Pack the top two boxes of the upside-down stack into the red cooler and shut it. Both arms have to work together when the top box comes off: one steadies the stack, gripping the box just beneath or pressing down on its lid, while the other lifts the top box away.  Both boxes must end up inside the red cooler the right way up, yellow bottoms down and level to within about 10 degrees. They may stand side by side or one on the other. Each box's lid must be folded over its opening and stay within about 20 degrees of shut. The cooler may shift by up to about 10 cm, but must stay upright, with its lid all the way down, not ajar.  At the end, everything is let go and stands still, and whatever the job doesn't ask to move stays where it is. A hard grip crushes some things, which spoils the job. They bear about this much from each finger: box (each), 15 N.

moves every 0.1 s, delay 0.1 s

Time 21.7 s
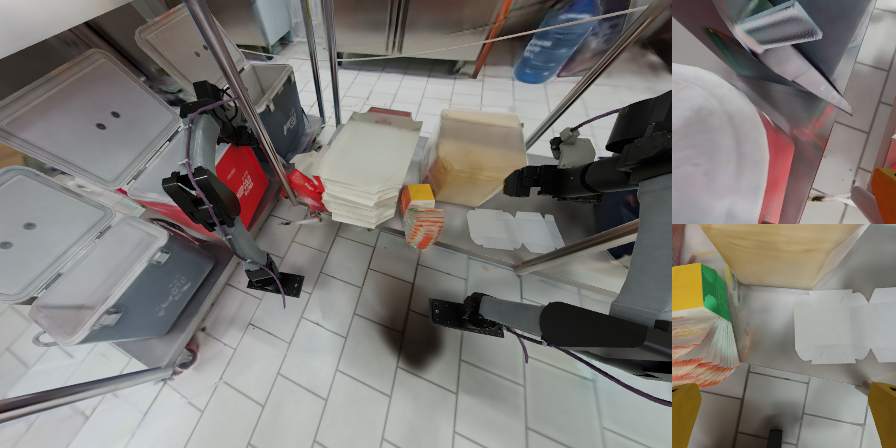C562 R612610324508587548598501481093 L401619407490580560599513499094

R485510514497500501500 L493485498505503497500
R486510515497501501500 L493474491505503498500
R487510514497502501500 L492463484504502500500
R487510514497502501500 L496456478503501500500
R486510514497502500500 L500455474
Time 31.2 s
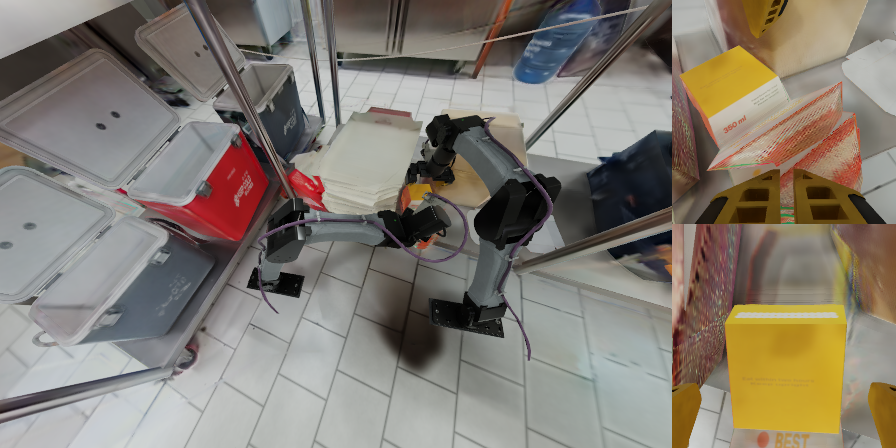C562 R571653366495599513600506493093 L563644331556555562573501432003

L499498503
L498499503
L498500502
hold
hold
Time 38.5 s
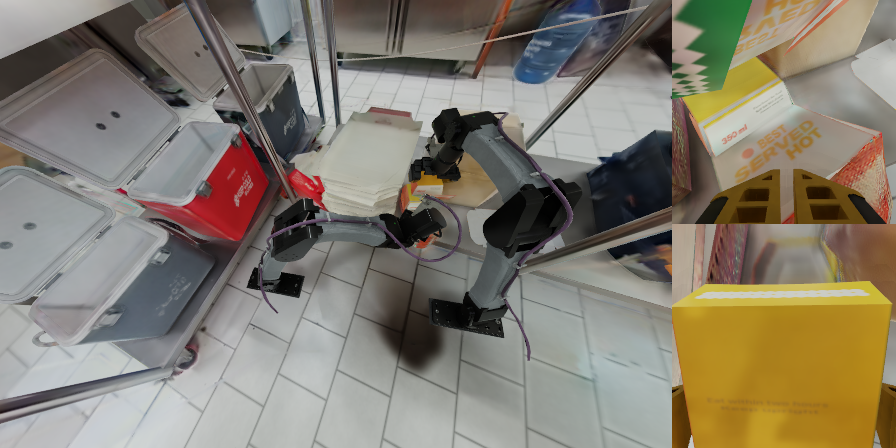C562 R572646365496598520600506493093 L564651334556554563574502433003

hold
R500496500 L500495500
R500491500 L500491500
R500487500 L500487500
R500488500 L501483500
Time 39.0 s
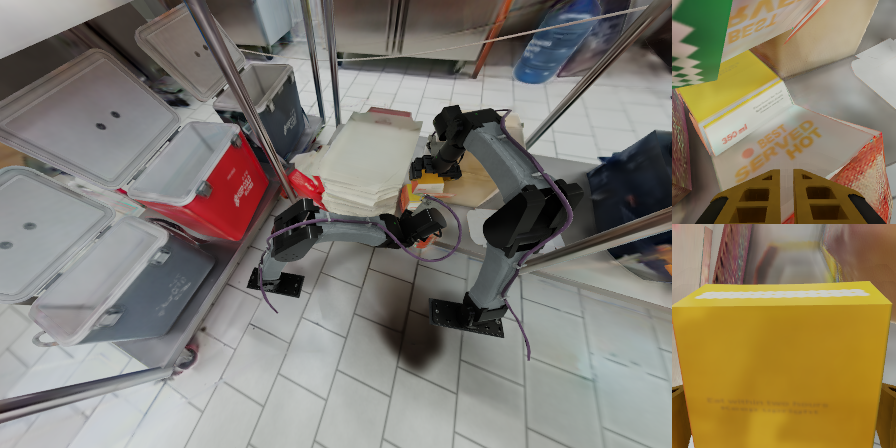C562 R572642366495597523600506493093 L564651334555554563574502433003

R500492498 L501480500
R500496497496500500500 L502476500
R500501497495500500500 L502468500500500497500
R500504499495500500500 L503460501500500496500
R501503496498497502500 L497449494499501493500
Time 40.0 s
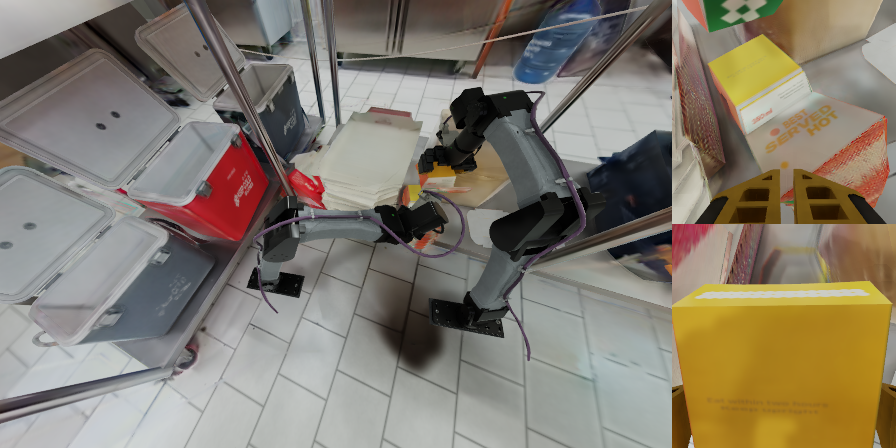C562 R575630361492596526600509500093 L556643332550561562574507434003

R495489495510489509500 L481447485488505479507
R496488496511490509500 L481445485487506478500
R494481497514488510500 L481435483485507474506
R491480498516486511500 L481434485483507472506
R490487500513488510500 L484443486485507475500
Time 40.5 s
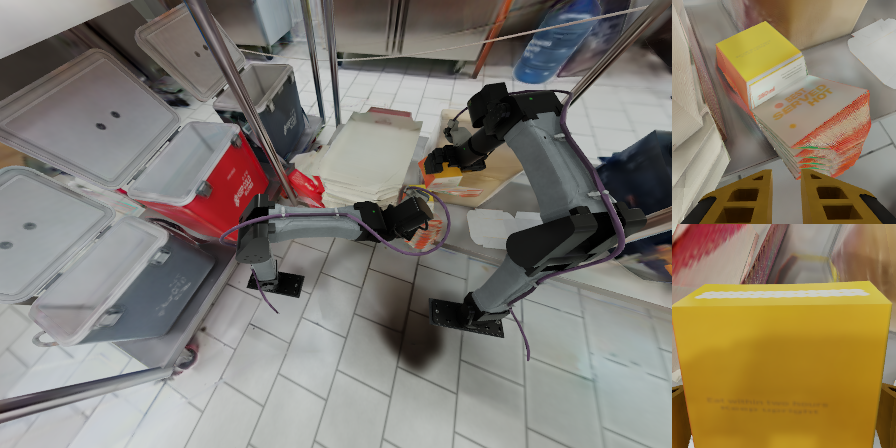C562 R575624357481592534598516512093 L545638327556565551572491432014

R490486499514487511500 L483442484484508475506
R488484499516485512500 L481442481482509474506
R489488500513487510500 L485447483485508476500
R487483498516486511500 L480444488484507476505
R484481497517484512500 L480441487482508474500
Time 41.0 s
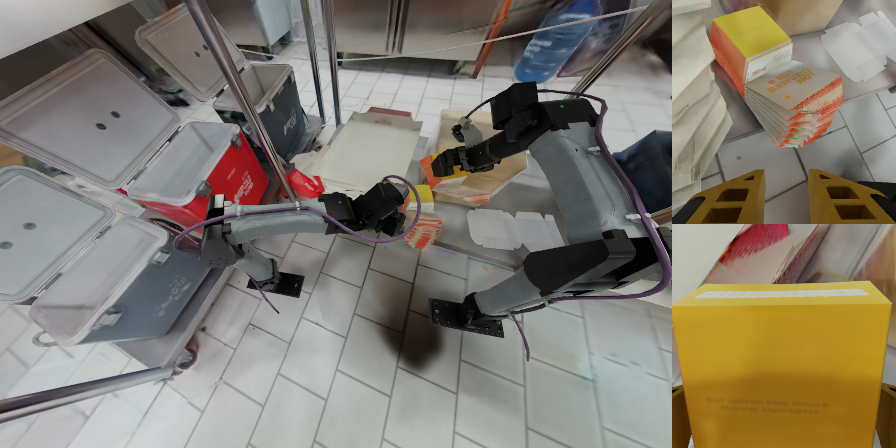C562 R574618353467584543593522528093 L535631324567565536567468433022

R481481491519482514500 L476440484479511473505
R478477490520481514500 L476435482479512471500
R472476488521480515500 L479433481479513471500
R469476488522480515500 L481435480478514471500
R465479486522480515500 L483436481478515472500
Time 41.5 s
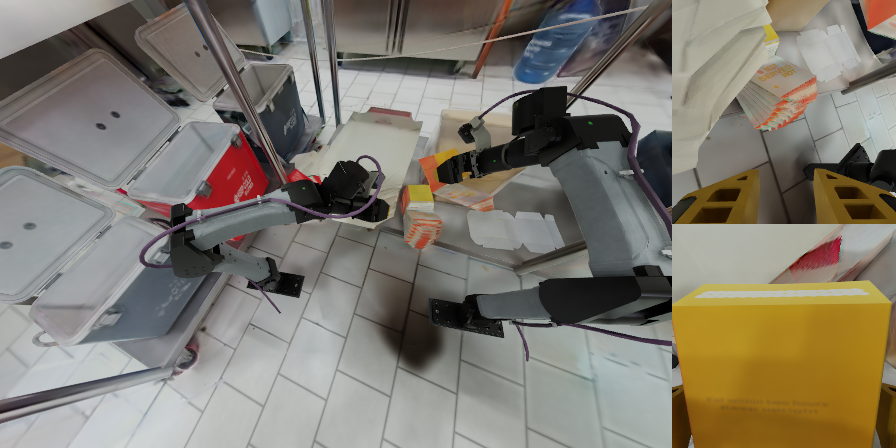C562 R567611346448570549583527549093 L524621324579559517557440444026

R462479485522480515500 L482436480479516472500
R458479484522480515500 L483435480480516472500
R454479482522479515500 L483434479481516471500
R462483488517483512500 L488441479488515475500
R463483488516484512500 L489440479489515475500
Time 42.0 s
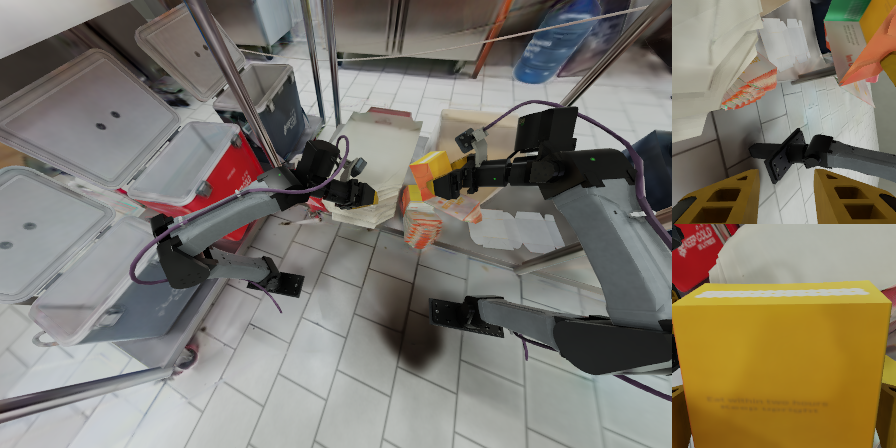C562 R555605336430551550568525569093 L517613325589546497542417465026

R461484487516485513500 L489437481490515473500
R464488487513486512500 L489438485493512474500
R463485484514486512500 L487435485494513473500
R462482484516486513500 L485432483494514472500
R465486485514487512500 L485435484496513474500
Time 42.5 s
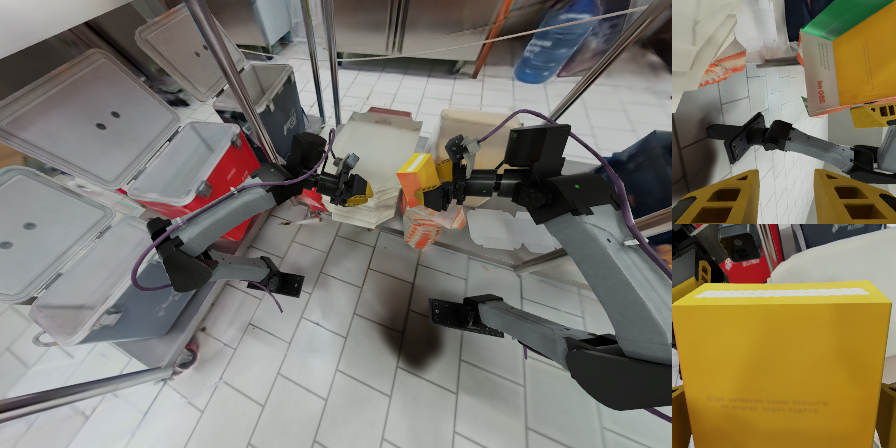C562 R543601330419537545554519582093 L514606326594531485529406483026

R465484484514486512500 L483436483497513474500
R467483486514487512500 L482437481497513475500
R467485485513487511500 L481438481498513475500
R476488489510490509500 L484443480503512478500
R480488491509492509500 L484445479505511480500
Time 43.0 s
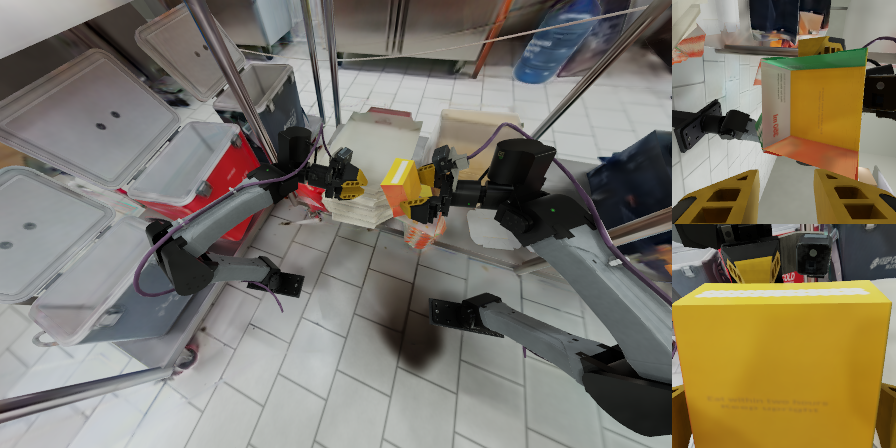C562 R531598323410524537541512590093 L511599328597514478514401502026

R481490491509493508500 L483448479507511481500
R481492489508492507500 L482451480507510482500
R483492491507493507500 L483454479508509483500
R486493494506494506500 L483455478509509484500
R487495494506495506500 L483457478510508485500
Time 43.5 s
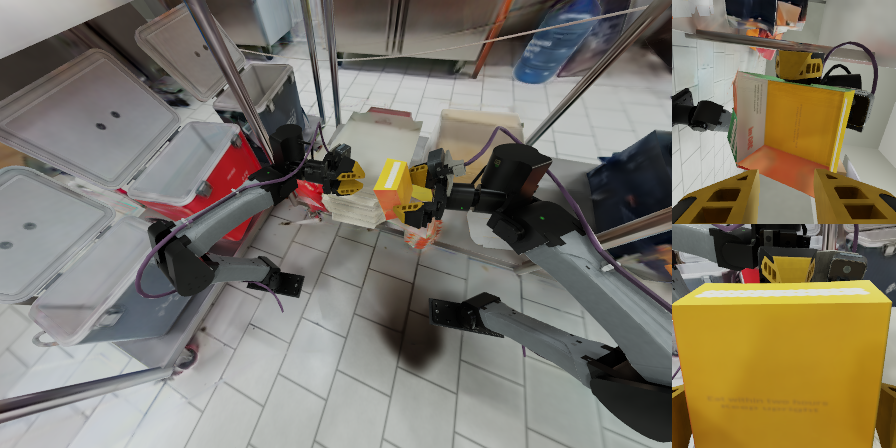C562 R526595320407517533535508593093 L510594328597504474507401511026

R487496494505495505500 L482458479511508485500
R487497494505495505500 L483459479511508485500
R488497495505495505500 L483461478512507486500
R491498497504496505500 L484463478513507487500
R493499498503497504500 L485467478514506489500
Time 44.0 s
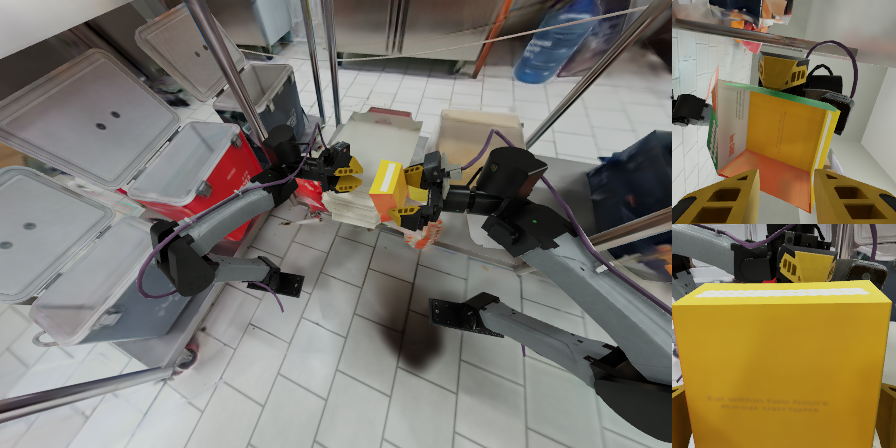C562 R523594318406513530531505595093 L509591328596497472501401515026

R494499498502498503500 L485469479514506490500
R495500498502498503500 L486472479514505490500
R495500498502498503500 L486471479514505490500
R495500499502498503500 L487474481514504491500
R496499499502498503500 L491480487511503493500
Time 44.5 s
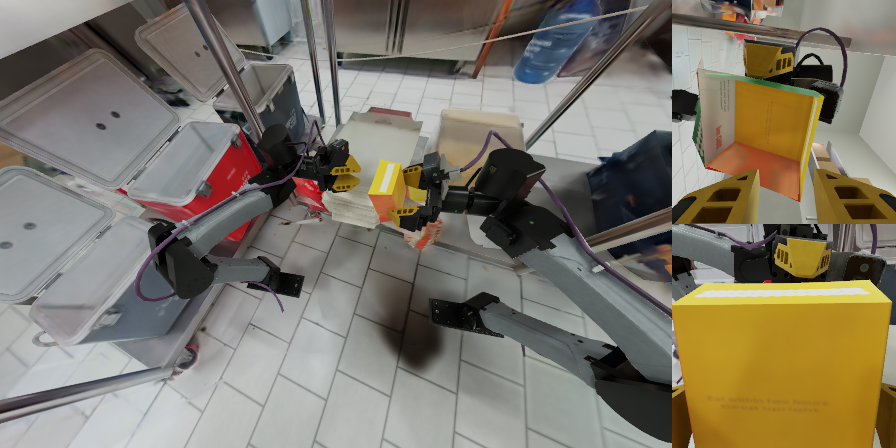C562 R523594318405512529530505595093 L507586324595494469497400509026

R497497499502499502500 L495488494508502495500
R498497500 L499495499504501497500
L501497501
L502500502
L502501503
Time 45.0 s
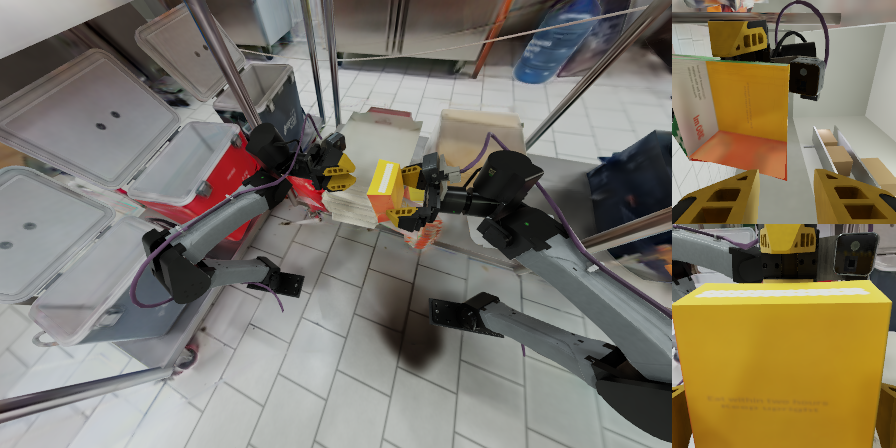C562 R522593318405509529529504596093 L505582322594492466492400501026

L502502503
R500502500 L502502503
L502502503
L502502503
R500502500 L501501502
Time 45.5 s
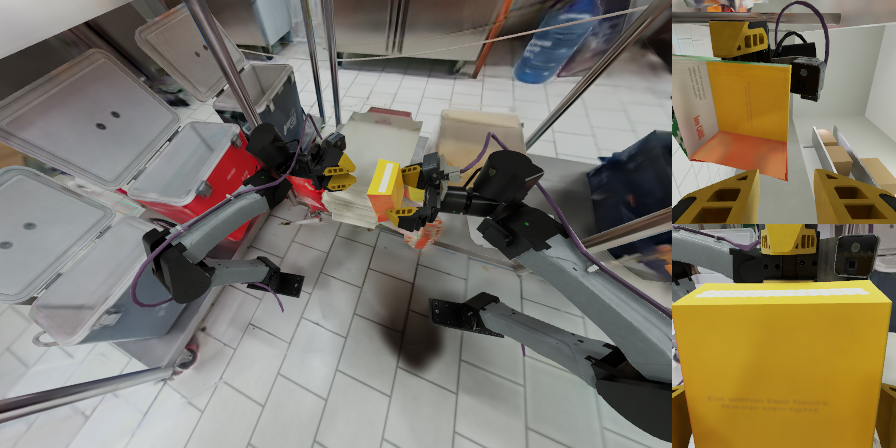C562 R522593318405509529529503596093 L505583322594492466492400502026

R500502500
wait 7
L512498495501498499500
L521496490502497497500
L527495488503497496500
L521495493504497497500
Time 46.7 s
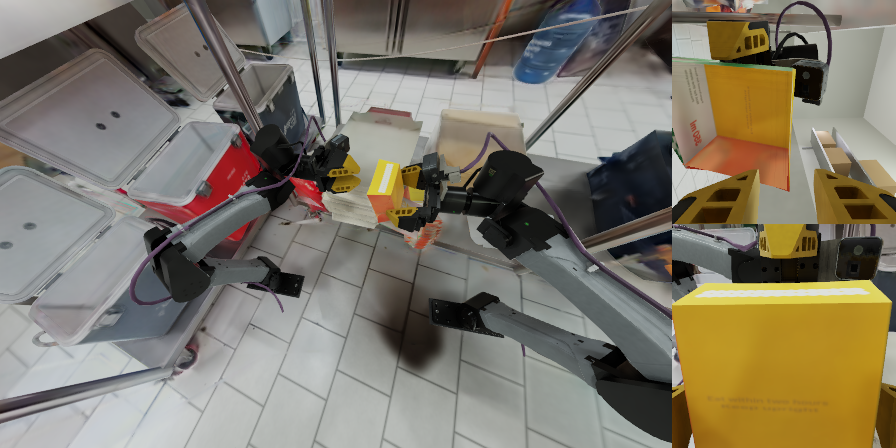C562 R522593317405509529529504596093 L510583319593491465491400503026

L518495499503496498496
L516494500503496498500
L516494497503497498500
L513494498503497498500
L511495499503498498500
